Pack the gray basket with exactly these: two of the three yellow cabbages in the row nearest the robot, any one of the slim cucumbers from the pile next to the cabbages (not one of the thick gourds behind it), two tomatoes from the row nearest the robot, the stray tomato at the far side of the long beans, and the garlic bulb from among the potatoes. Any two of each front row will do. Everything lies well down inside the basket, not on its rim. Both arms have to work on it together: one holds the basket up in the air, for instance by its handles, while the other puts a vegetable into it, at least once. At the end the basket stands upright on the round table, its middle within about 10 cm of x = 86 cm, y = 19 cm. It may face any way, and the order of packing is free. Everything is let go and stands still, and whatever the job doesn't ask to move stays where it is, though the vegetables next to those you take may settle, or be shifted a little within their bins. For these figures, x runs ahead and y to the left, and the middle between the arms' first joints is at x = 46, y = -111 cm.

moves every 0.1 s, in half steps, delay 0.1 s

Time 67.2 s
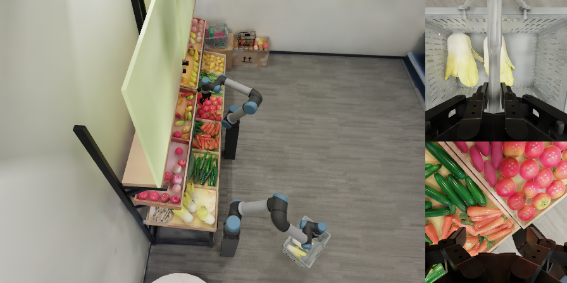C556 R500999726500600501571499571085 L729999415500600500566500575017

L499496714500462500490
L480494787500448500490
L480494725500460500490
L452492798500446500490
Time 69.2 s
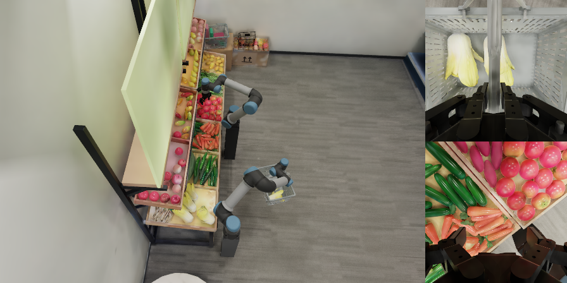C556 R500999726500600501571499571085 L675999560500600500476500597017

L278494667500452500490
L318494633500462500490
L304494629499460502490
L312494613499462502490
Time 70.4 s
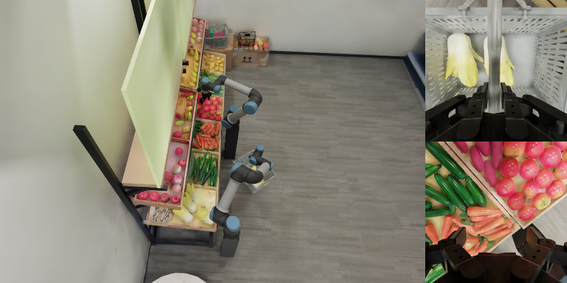C556 R500999726500600501571499571085 L626999594500600500444500583017

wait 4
R504500511
R515502543505500504500
R535506585512502508500
R561512628522502510500
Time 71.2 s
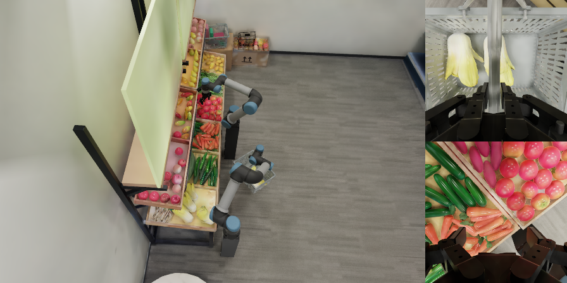C556 R500999728499600502571499571085 L626999594500600500444500583017

R591516662530504512500
R619520680536506508500
R637524678541506502500
R645524661540506495500
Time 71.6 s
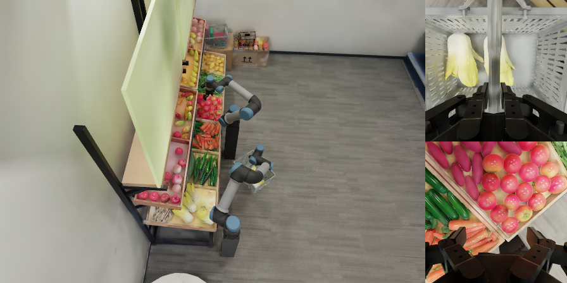C556 R509999745495599512572495570085 L626999594500600500444500583017

R638524634536506490500
R611520597528506491500
R577514561519504493500
R546508533511504494500
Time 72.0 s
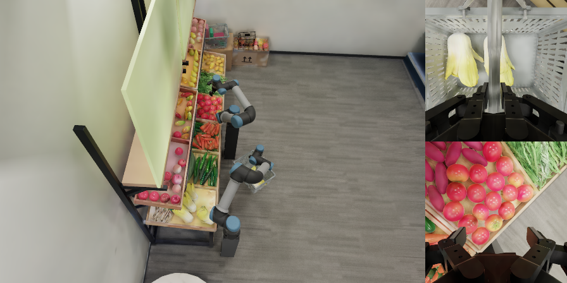C556 R525999762497596527573483566085 L626999594500600500444500583017

R525506516506502496500
R512502508
R507502503
R504502502
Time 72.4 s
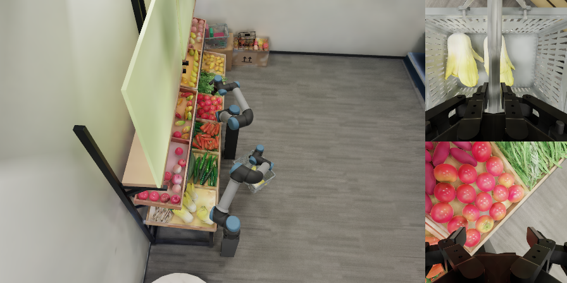C556 R529999765499595531573480565085 L626999594500600500444500583017

hold
hold
R495500506499500502500
R480498524497496507500
R455496554496492514500
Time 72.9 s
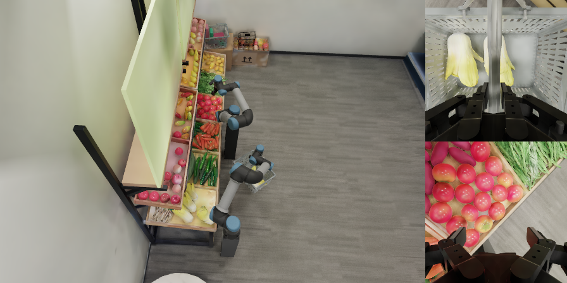C556 R530999766499595531574480565085 L626999594500600500444500583017

R428494592494488522500
R402494633494482531500
R381496674495478539500
R369502712498474547500
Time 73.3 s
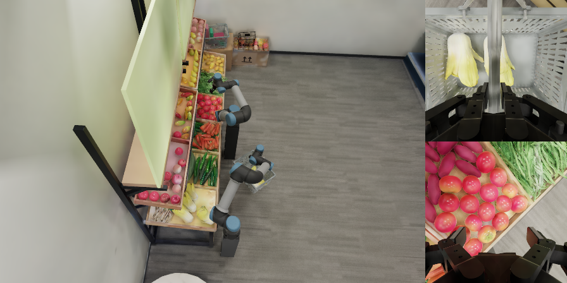C556 R522999775491595529572487568085 L626999594500600500444500583017

R396504674499478539500
R397512699501476545500
R403522724506474549500
R405534758509470555500
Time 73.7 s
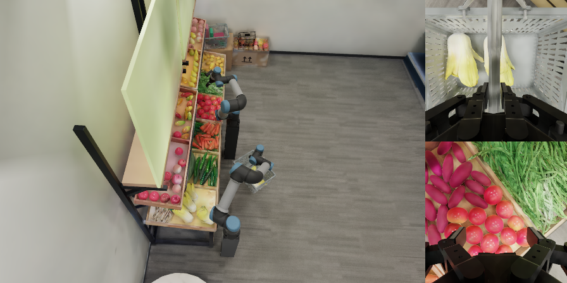C556 R509999798471592526566500575085 L626999594500600500444500583017

R429530712510476545500
R441542724515476549500
R457554727518474551500
R472570739524474553500
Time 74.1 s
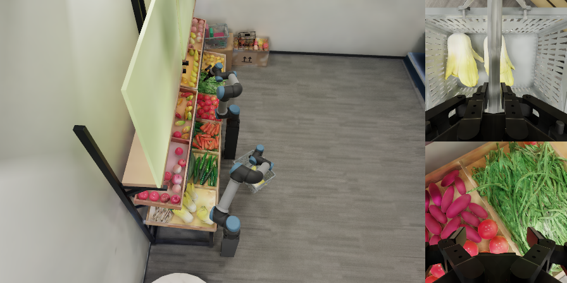C556 R499999825450583525557509582085 L626999594500600500444500583017

R487582739529474556500
R506590722532476555500
R519592695532478550500
R529588659531482543500
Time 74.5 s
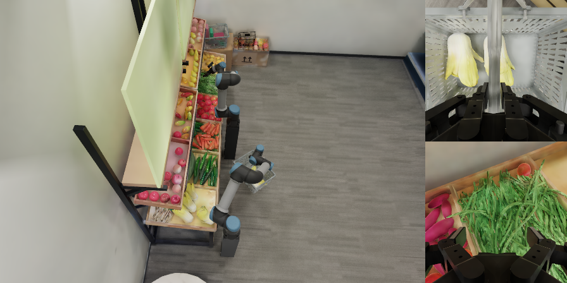C556 R497999853431567527545511589085 L626999594500600500444500583017

R531576623526486534500
R526558585521490525500
R516538554514494518500
R510522531508496511500
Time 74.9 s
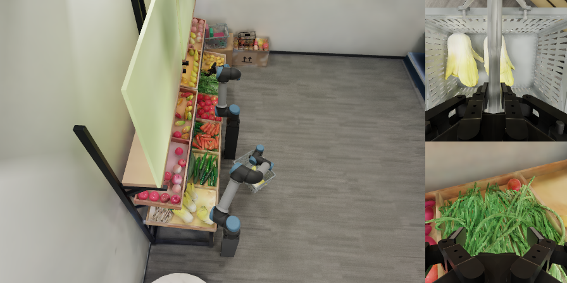C556 R500999869420552529538507592085 L626999594500600500444500583017

R503510517504498506500
R500506509
R499502506
R498502504
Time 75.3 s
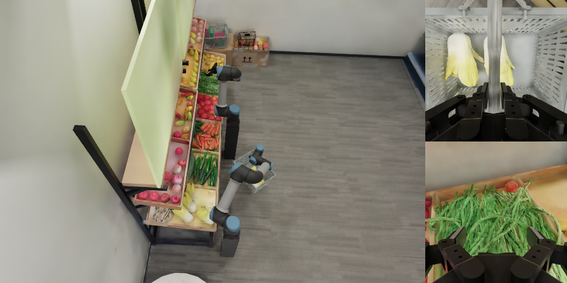C556 R501999872418549529537506593085 L626999594500600500444500583017

hold
hold
hold
hold
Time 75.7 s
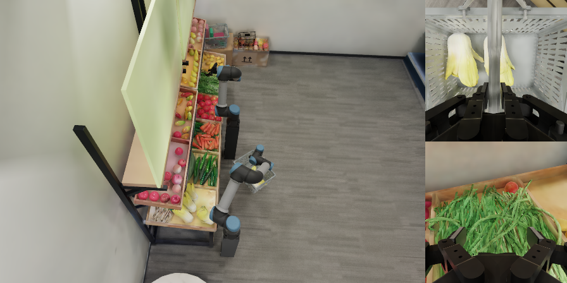C556 R501999872418549529537506593085 L626999594500600500444500583017

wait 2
R496500505
R489502519499498497500
R474506541500494496500
R457512568502492492500
R434518593501488487500
R412524616502486486500
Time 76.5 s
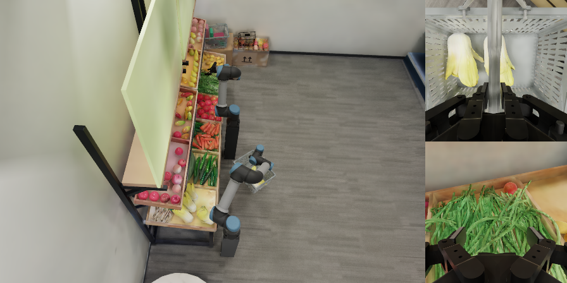C556 R499999877418550528535506593085 L626999594500600500444500583017

R388532631504484482500
R364538639505482480500
R340546641505482480500
R322552635506480478500
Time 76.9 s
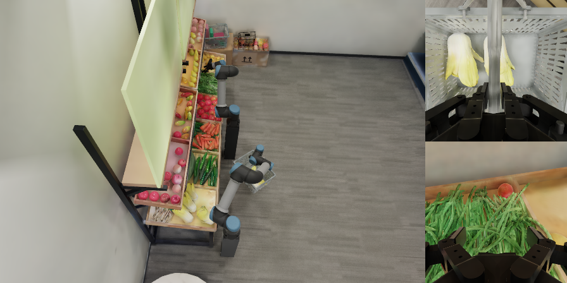C556 R487999892420555524529502596085 L626999594500600500444500583017

R307558623506480478500
R297562608506480478500
R292564590508480479500
R293564568508480479500
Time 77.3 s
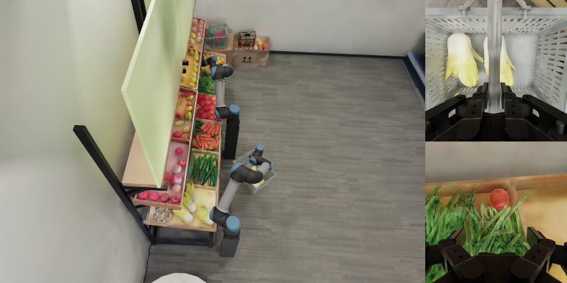C556 R465999908423561519521497598085 L626999594500600500444500583017

R303562548509482482500
R317558531508484484500
R340552515507486486500
R369544507506490487500
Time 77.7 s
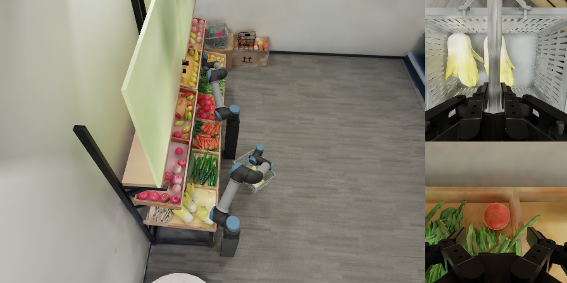C556 R441999916427566515513492599085 L626999594500600500444500583017

R404534501504492491500
R437524497503494495500
R464516496
R480510495
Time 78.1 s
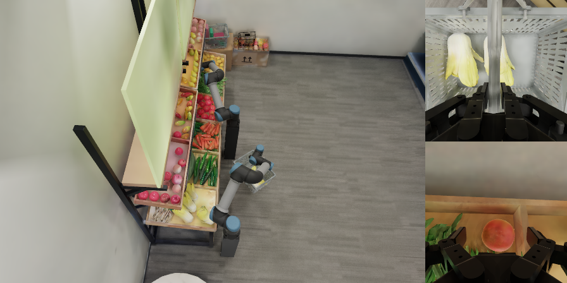C556 R429999917429569514509490599085 L626999594500600500444500583017

R490506498
R495506497
R496504498
hold
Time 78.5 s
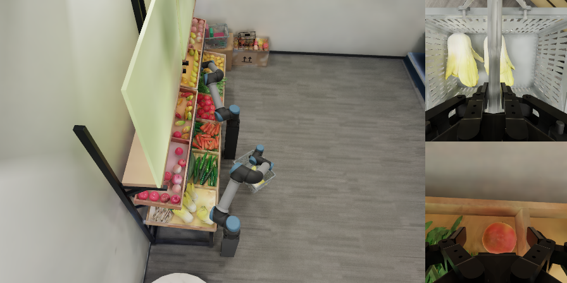C556 R427999916429569514509489599085 L626999594500600500444500583017

hold
hold
hold
hold
R501506503496514494487
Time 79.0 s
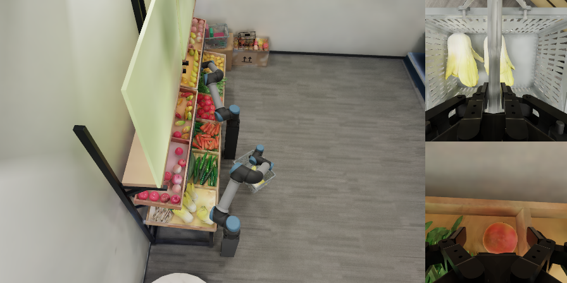C556 R427999916429569513508490599085 L626999594500600500444500583017

R502514505493528488487
R501522507488540483487
R501524507487548481490
R498522508486554478500
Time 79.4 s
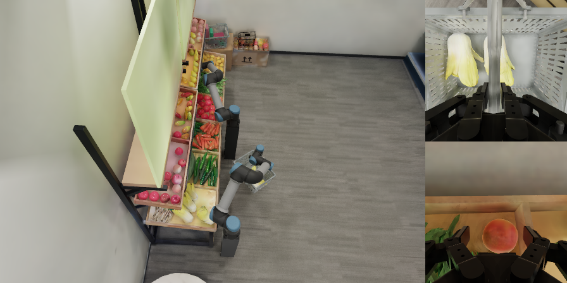C556 R427999917434573517517492598074 L626999594500600500444500583017

R498520508486554478500
R499512506490542484500
R497510507490540484500
R497512507490538484500
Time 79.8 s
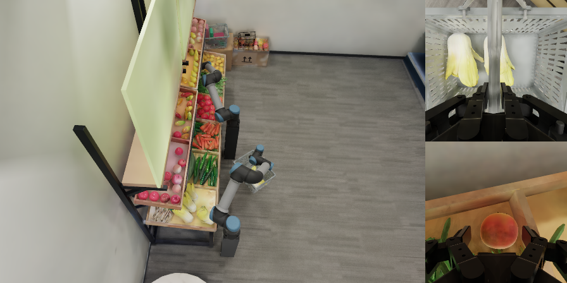C556 R427999918445580526537495593072 L626999594500600500444500583017

R497514507491536487500
R497516505491534487500
R497516505491534487500
R497518505490532489500
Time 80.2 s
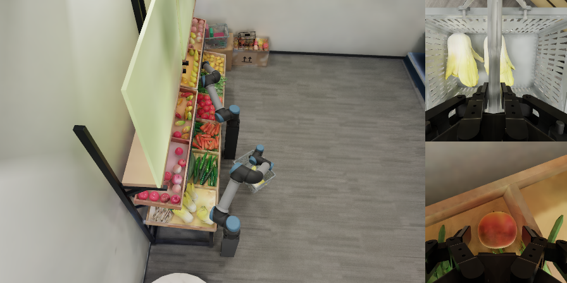C556 R426999918454584530550496587072 L626999594500600500444500583017

R497516505492528489500
R497516505492526489500
R498514504494524490500
R498512504494522490500
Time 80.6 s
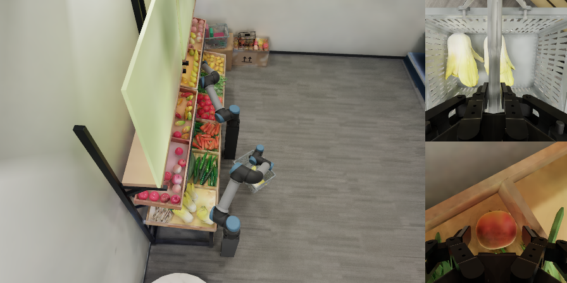C556 R426999919462587532560497580072 L626999594500600500444500583017

R496512503494520493500
R496510503494518493500
R496510503496516494500
R499508502495514496500
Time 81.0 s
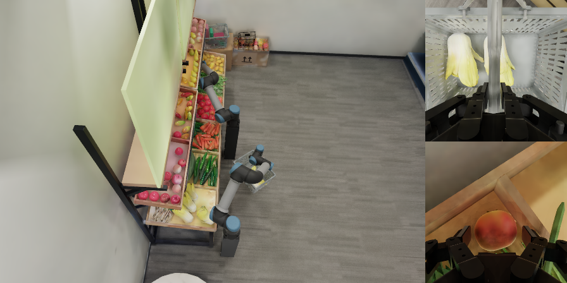C556 R426999919468589533566497575072 L626999594500600500444500583017

R499508502495514496500
R499508502495512496500
R499508502495514496500
R499508502495514496500
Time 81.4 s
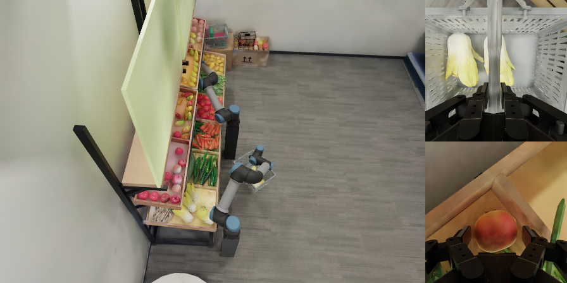C556 R426999920472590533570496571072 L626999594500600500444500583017

R497508501495514496500
R497508501496514494500
R496508503496512494500
R498508504496512494500
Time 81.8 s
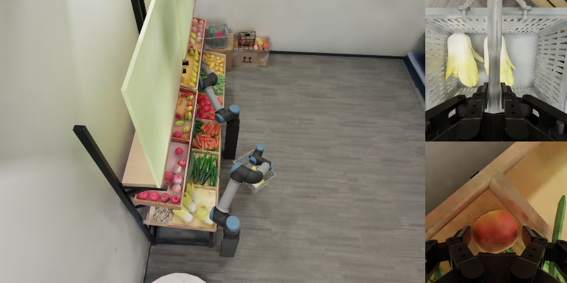C556 R426999920475591533574496567072 L626999594500600500444500583017

R499508502497512496500
R499506502497508496500
R500504500498506499500
hold
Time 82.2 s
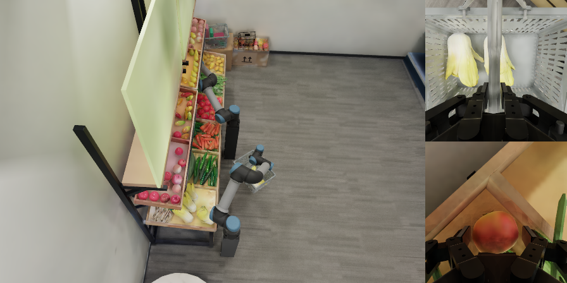C556 R426999920479592533577495564072 L626999594500600500444500583017

hold
hold
R500502500500500500460
R500502500500500500460
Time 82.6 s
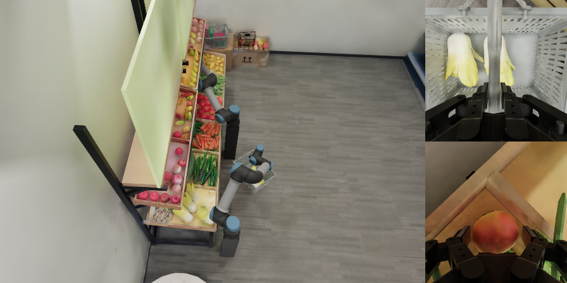C556 R426999920479592532578496563072 L626999594500600500444500583017

R500502500500500500460
hold
R500502500500500500460
R500500500500500500460
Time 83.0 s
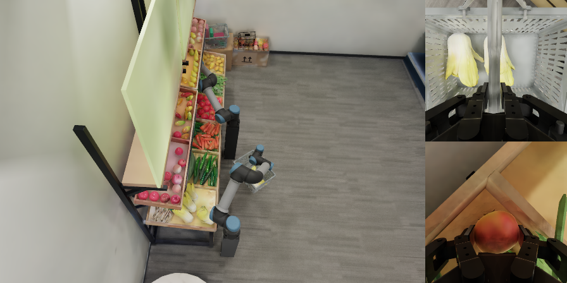C556 R425999920479592532578496563057 L626999594500600500444500583017

R500500500500500500460
R500500500500500500460
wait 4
R500496500501492503490
R498492499502486505490
R498484499503472512490
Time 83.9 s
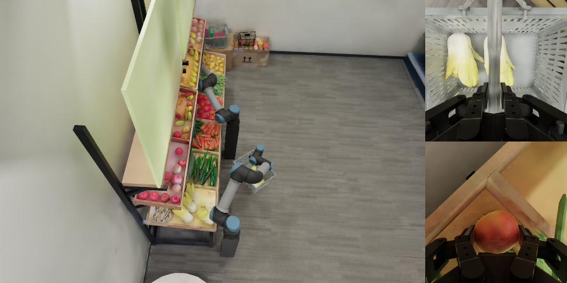C556 R425999920479592532578496563057 L626999594500600500444500583017

R496476498505462518490
R496470500505452522490
R496462500506446525490
R496456503508444526490
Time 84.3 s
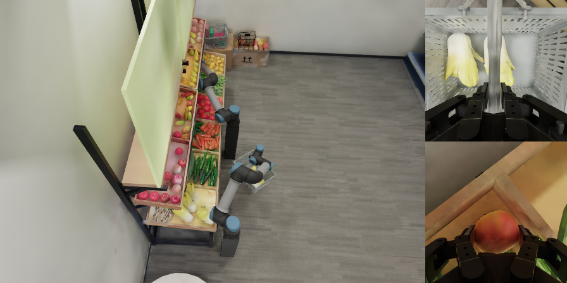C556 R425999920469590529568500573057 L626999594500600500444500583017

R498452504510444527490
R500448504510444527490
R501446503511444529490
R504444502511444529490
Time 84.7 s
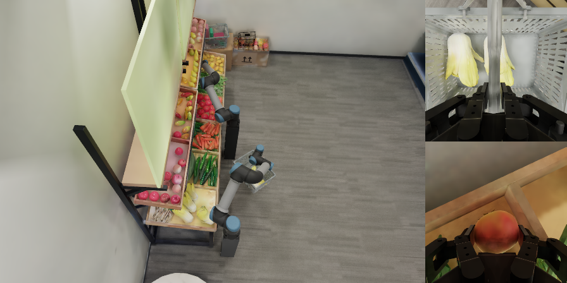C556 R424999919454586522549504587057 L626999594500600500444500583017

R506440501512444530490
R516434494515448534490
R526426488520454538490
R547414476524468542490
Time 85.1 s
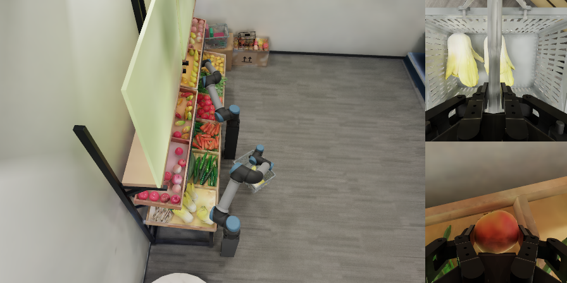C556 R424999919439578513527505596057 L626999594500600500444500583017

R564404464531482548490
R579398453533494551490
R589392447534502554490
R571412456527504541490
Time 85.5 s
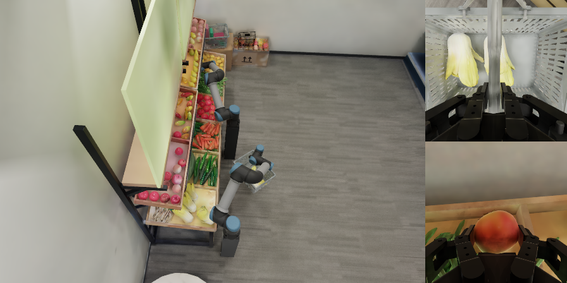C556 R430999915425564514517499599057 L626999594500600500444500583017

R553434467519504529490
R534454480512502517490
R519470491507502508490
R512476497505502504490
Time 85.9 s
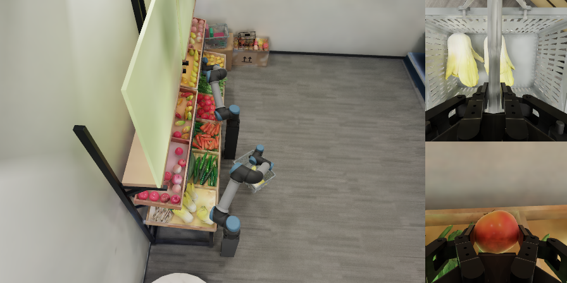C556 R437999911417552520519493598057 L626999594500600500444500583017

R509480500
R506484501
R504488502
R501494503
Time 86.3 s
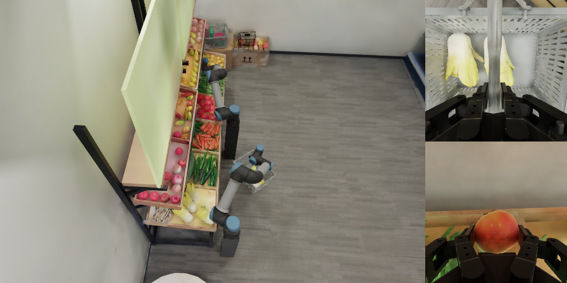C556 R438999910416550521520492598057 L626999594500600500444500583017

hold
hold
hold
hold
hold
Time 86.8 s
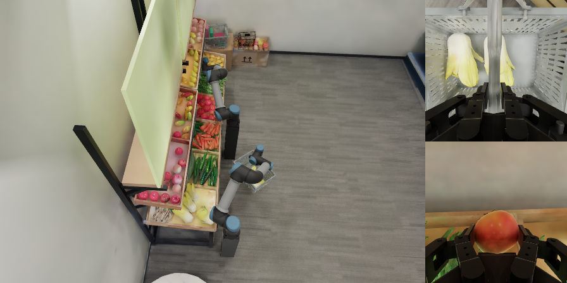C556 R438999910416550522520492598057 L626999594500600500444500583017

R498504499
R498506499
R498506499
R498506499
R499506497
R499504497
hold
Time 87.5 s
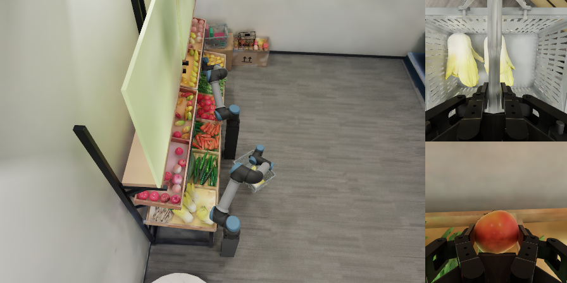C556 R438999911416550522520492598057 L626999594500600500444500583017

hold
R506500496
R523496493499500497490
R551486486500502496490
R586474477500504491490
R622462462501506489490
R653456442500508487490
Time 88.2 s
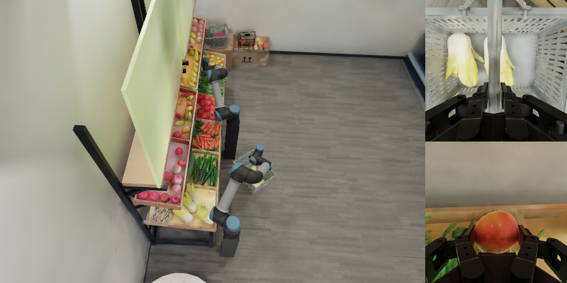C556 R443999909417552521520492598057 L626999594500600500444500583017

R679454416501510485490
R696456389500512482490
R708462359500512482490
R661472384498510486490
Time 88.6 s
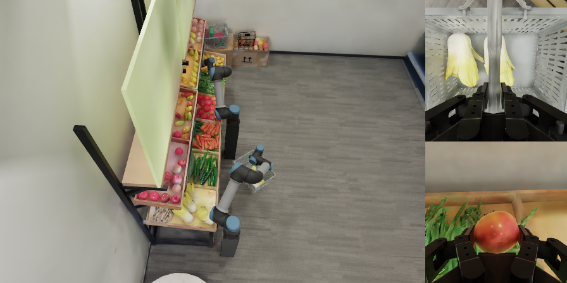C556 R462999900422557524523491597057 L626999594500600500444500583017

R660480361498508486490
R657490340496508485490
R662500311496508485490
R626502345497506488490
